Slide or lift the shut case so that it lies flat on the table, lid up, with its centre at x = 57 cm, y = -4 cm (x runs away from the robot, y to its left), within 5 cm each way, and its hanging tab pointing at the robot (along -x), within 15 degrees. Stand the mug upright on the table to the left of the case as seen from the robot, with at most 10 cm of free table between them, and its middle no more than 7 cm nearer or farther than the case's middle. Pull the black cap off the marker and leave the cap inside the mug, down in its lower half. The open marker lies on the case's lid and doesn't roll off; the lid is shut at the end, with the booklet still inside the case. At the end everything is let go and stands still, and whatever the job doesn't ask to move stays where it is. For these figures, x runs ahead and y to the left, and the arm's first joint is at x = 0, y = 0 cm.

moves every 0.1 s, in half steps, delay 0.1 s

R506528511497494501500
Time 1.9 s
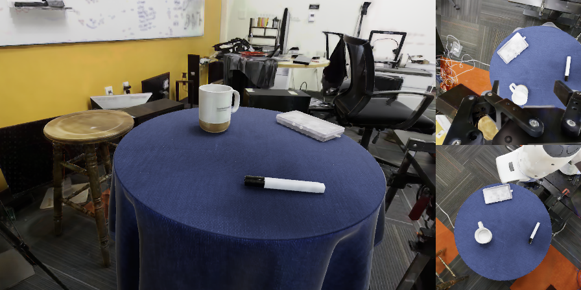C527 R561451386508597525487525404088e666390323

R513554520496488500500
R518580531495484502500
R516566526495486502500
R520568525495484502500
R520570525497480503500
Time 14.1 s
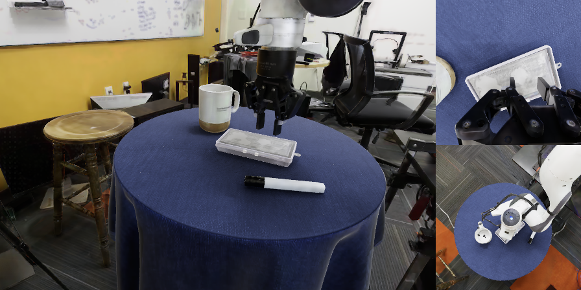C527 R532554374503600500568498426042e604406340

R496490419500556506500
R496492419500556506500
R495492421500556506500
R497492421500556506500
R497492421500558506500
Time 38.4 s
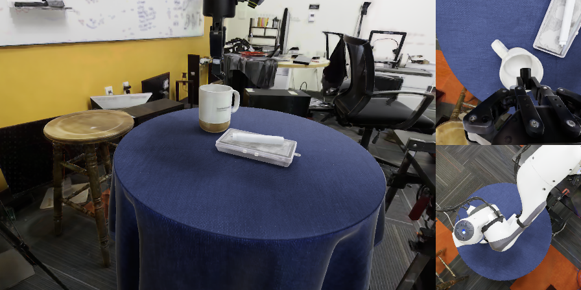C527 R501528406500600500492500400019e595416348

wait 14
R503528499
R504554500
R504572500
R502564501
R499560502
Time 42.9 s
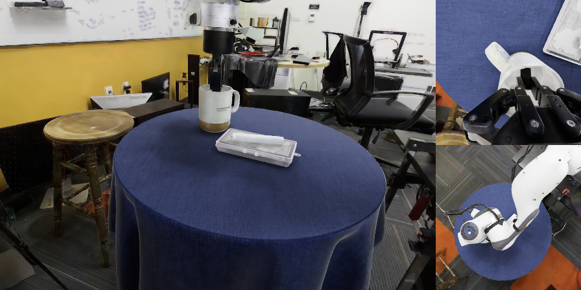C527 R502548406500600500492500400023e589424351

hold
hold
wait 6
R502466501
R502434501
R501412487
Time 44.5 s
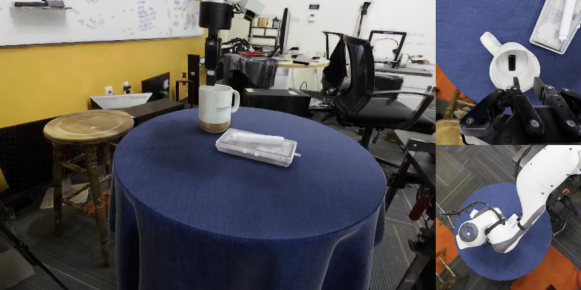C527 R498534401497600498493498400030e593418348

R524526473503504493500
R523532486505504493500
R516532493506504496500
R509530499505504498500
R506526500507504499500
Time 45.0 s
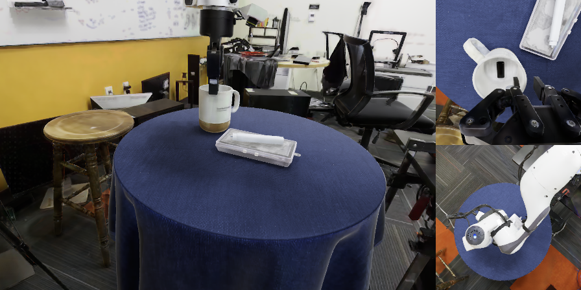C527 R500539396500600497493497400030e593418346

R506524502505504498500
R506522502505504498500
R505520504505504498500
R503520503504504500500
R503514503504504500500
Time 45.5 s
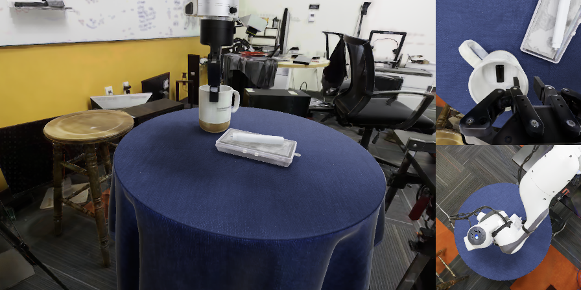C527 R501543396500600498493498400030e592419346

R503508503504504500500
R503504503504504500500
hold
hold
hold
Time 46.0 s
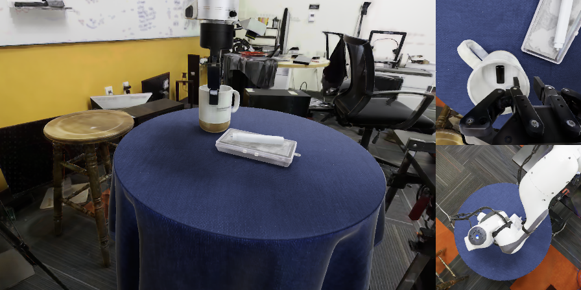C527 R501544396500600498493498400030e591420347

R504502501
R504500501
hold
hold
hold
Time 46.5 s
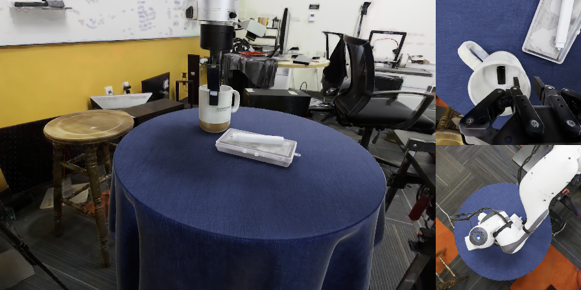C527 R501545396500600500492500400030e591420346

hold
hold
hold
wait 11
R500500500500500500469
R500500500500500500469
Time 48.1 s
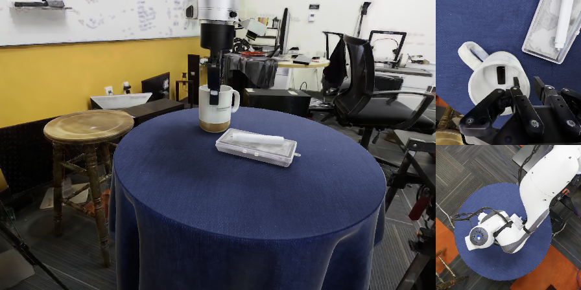C527 R501544396500600500492500400029e591419346

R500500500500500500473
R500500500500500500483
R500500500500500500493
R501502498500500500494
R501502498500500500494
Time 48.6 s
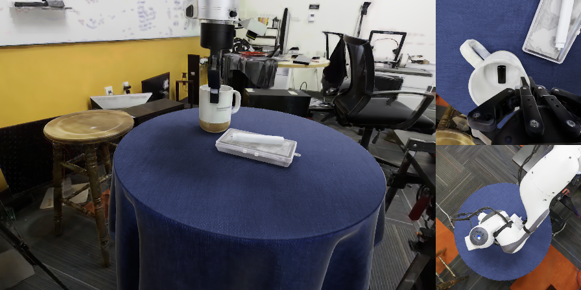C527 R501544396500600500492500400006e592419346

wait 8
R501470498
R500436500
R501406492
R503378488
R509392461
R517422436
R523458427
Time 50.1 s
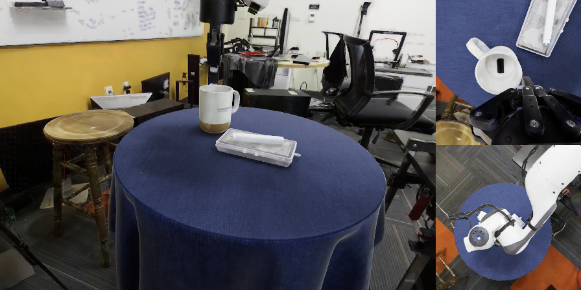C527 R500530392499600500492500400000e596413344

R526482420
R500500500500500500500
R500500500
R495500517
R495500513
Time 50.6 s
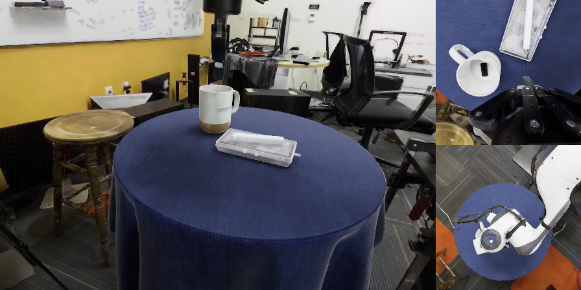C527 R503527383500600499492499400000e600408340

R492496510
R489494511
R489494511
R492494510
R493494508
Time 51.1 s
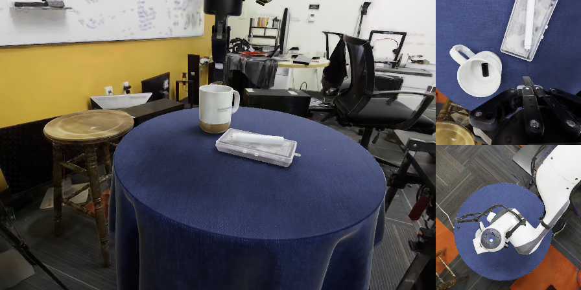C527 R503528383499600500491500400000e601408340

R493496506
R494496504
R497498503
hold
hold
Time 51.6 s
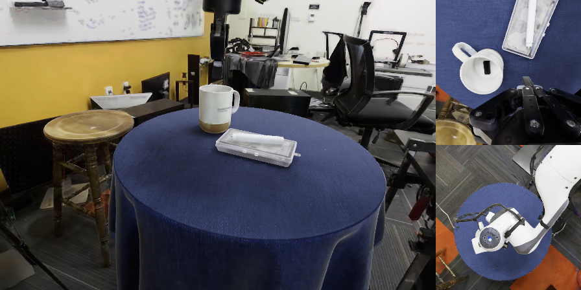C527 R502527384498600500491500400000e601409341

hold
hold
R496512526499498497530
R491522555499498497530
R486530576499500497527
R486548568499500497517
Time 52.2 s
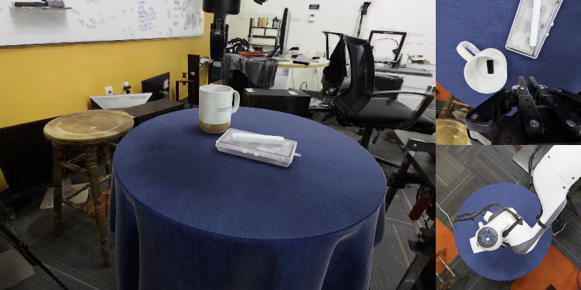C527 R502527388498600500492500400017e600410342

R483560547497500497508
R484562524
R482548508
R483540500
R484534498
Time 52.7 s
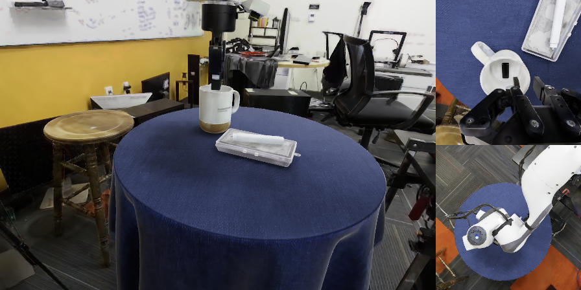C527 R501536397501600500492500400030e595416346

R484530496
R486530498
R486530498
R486528498
R487528499498502506500
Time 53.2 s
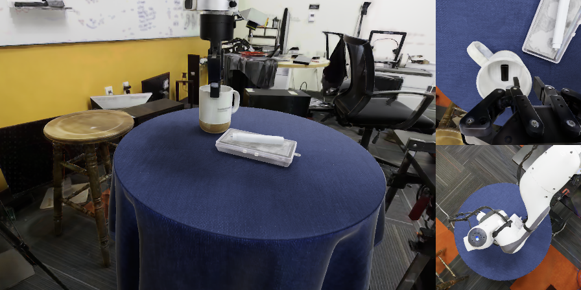C527 R501540396502600500493500400030e593418347

R487526499498502506500
R487520499
R488514497
R488510497
R488508497
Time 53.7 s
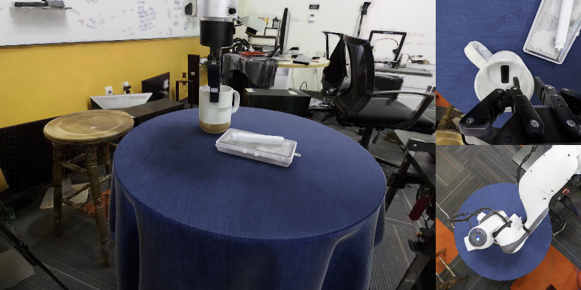C527 R501543397502600500493500400030e592419347

R488508497
R488508497
R490508498
R494506500
R496504500
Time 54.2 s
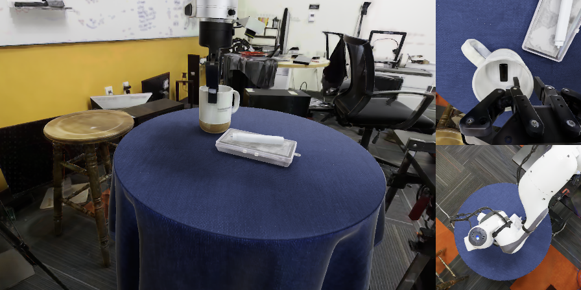C527 R500544396500600499492499400030e592420348

hold
hold
hold
hold
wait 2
R502500501500500500470
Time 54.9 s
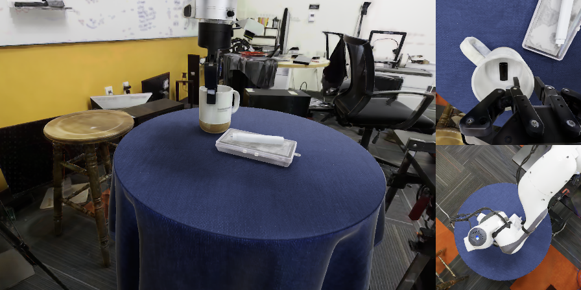C527 R499544396499600499492499400030e591420348

R502500501500500500470
R502500501500500500473
R502500501500500500483
R502498501501500498492
R502498501501500498493
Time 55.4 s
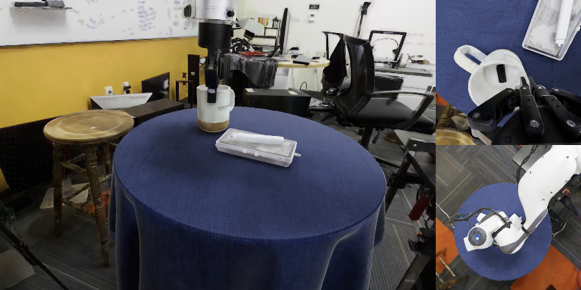C527 R499544396499600499492499400006e591420348

R502498501501500498493
R502498501501500498493
hold
hold
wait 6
R500464500
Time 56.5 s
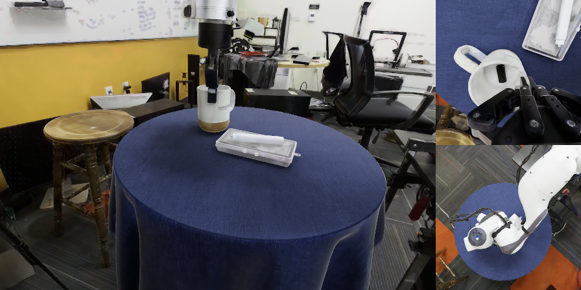C527 R499544396500600499492499400006e591420347

R500428500
R500396489
R503374475
R513396447
R520426419
